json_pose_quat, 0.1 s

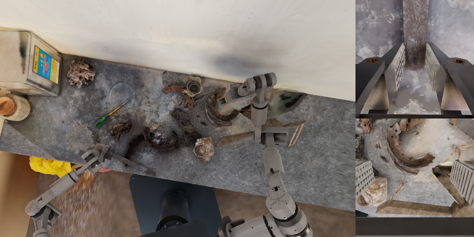R 454 -411 287, 0 -1 -100, 3 -100 1, 81. L 382 273 21, 0 0 -100, -77 63 0, 24. Camera 318 -123 1488, 10 -2 -99, -26 -97 -1
{"right": {"position": [0.454, -0.411, 0.287], "rotation": [0.003, 1.000, 0.015, -0.001], "gripper": 0.081}, "left": {"position": [0.382, 0.273, 0.021], "rotation": [0.000, 0.427, -0.904, -0.003], "gripper": 0.024}}

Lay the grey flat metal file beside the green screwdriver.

{"right": {"position": [0.454, -0.411, 0.286], "rotation": [0.003, 1.000, 0.014, 0.000]}, "left": {"position": [0.383, 0.272, 0.033], "rotation": [-0.004, 0.431, -0.902, 0.000], "gripper": 0.000}}
